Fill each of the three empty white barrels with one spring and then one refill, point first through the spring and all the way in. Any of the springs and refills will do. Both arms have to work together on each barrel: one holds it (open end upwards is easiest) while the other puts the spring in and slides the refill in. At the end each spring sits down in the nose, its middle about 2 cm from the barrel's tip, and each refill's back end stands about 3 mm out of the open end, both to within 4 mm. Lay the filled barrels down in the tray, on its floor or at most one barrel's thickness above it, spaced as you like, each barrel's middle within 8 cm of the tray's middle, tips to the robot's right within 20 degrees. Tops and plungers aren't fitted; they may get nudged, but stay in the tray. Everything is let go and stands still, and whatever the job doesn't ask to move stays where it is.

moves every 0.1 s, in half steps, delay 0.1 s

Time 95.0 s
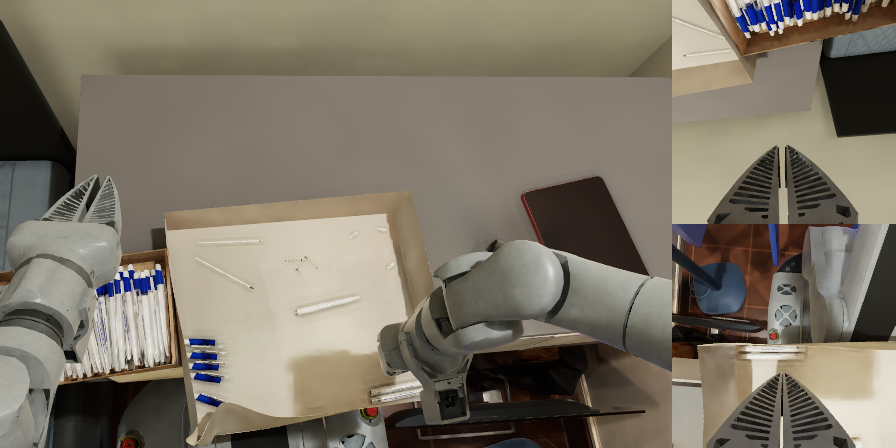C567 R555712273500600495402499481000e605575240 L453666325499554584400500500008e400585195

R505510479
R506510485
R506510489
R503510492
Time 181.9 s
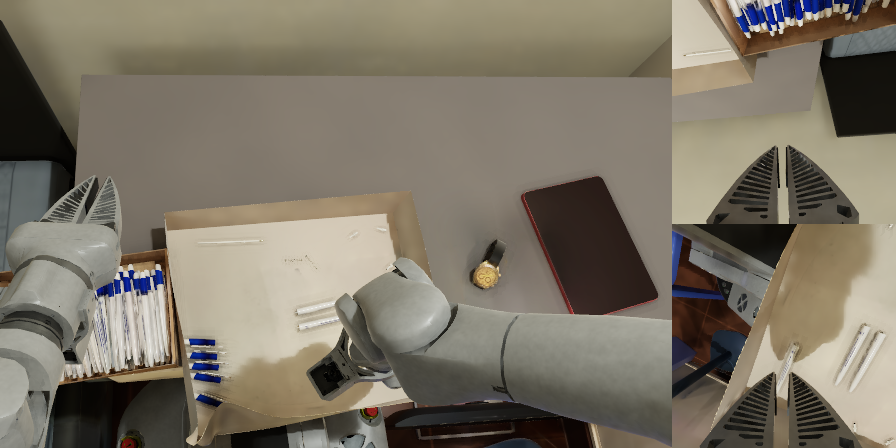C567 R550708276523597502452510587016e583568245 L453666325499554584400500499010e400588194

R520510503516530486500e478538509
R524512501516534486500
R522512503514528488500
R516514502509518491500
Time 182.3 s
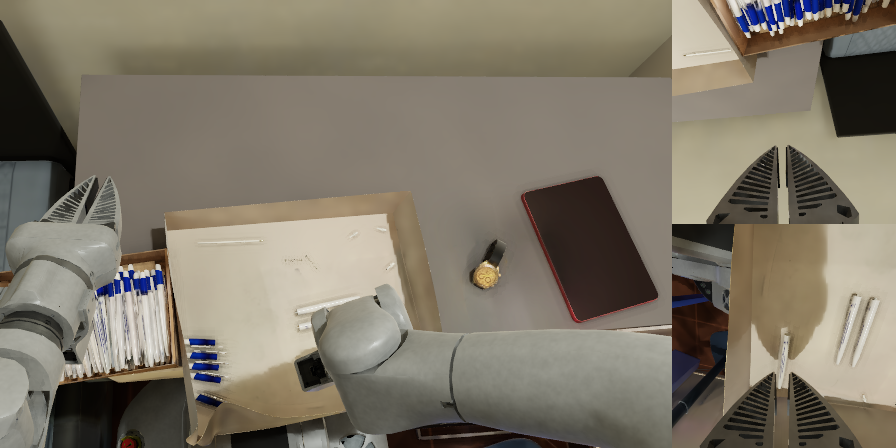C567 R553709278532594507472502596016e578574246 L453666325499554584400500499010e400588194

R512512502505514493500
R506508499503508494500
R504508499500506498500
R505510497500506498500
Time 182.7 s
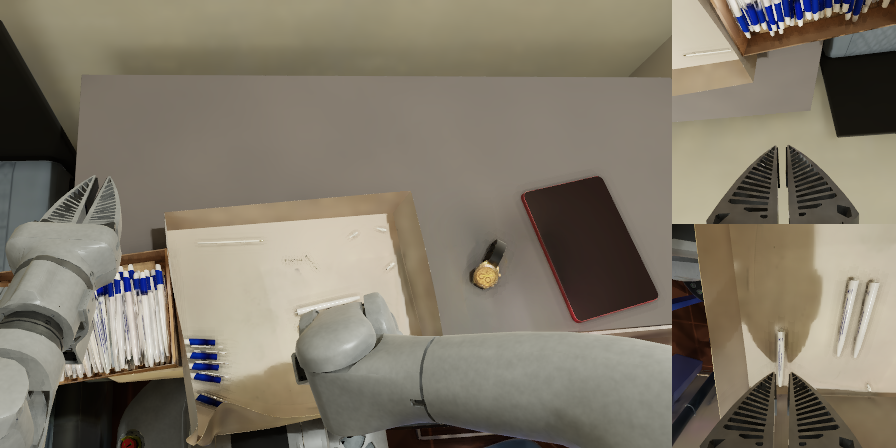C567 R554711279535593508478500597016e576578247 L453666325499554584400500499010e400588194

R505512497500506498500
R503510496
R503504496
hold
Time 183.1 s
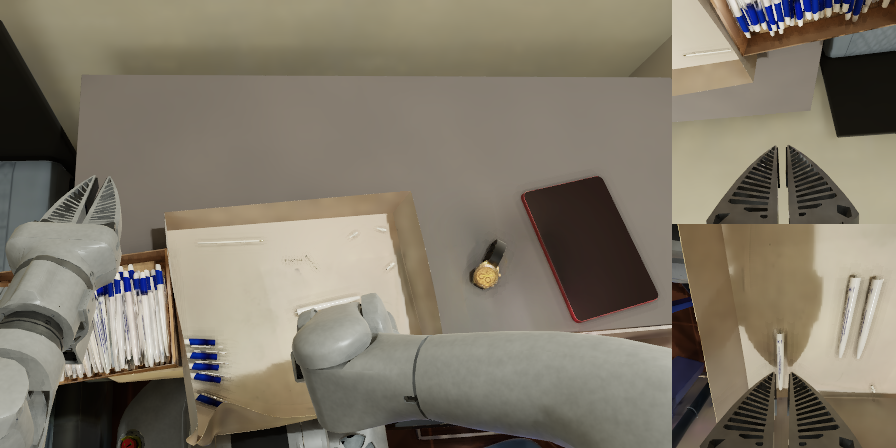C567 R555713279536593507480500598016e575580247 L453666325499554584400500499010e400588194

hold
hold
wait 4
R502508500
R502514498502502500500
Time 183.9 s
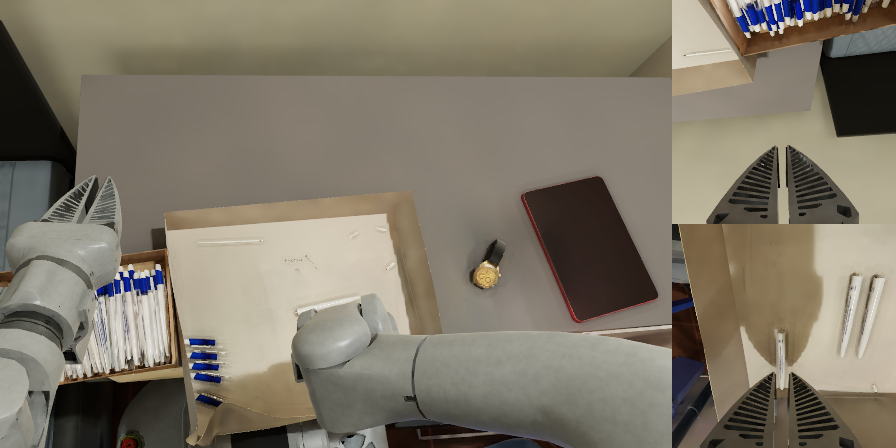C567 R555713278536593507480500598016e575581247 L453666325499554584400500499010e400588194

R503518496
R503518496
R502514498
R502512500
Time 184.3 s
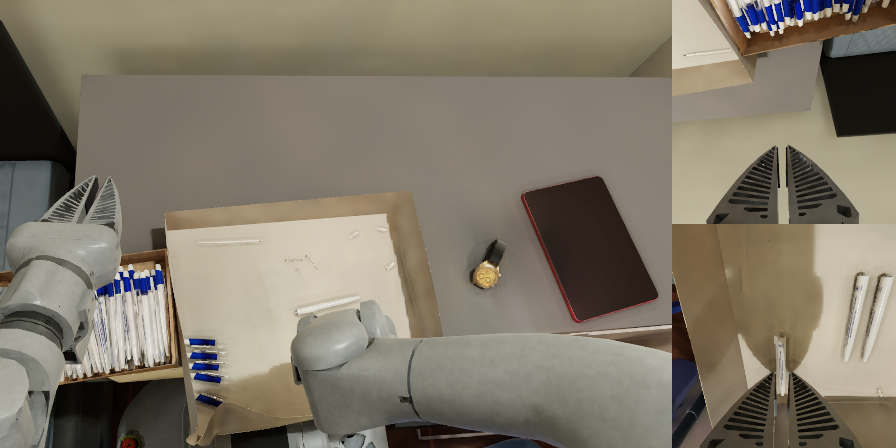C567 R555716278536593507481500598016e575583247 L453666325499554584400500499010e400588194

R500510500e488498500
R500508502e488496500
R499502506
R501500504
